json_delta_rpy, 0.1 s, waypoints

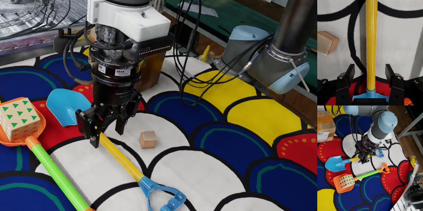R 557 1 35, -1 1 -100, 100 -1 -1, 61. Camera 831 293 455, -65 -44 -61, -68 71 21

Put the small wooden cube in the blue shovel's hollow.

{"arm": {"position": {"x": 1.3, "y": -0.2, "z": 20.9}, "rotation": {"roll": -0.1, "pitch": -0.5, "yaw": 0.1}}}
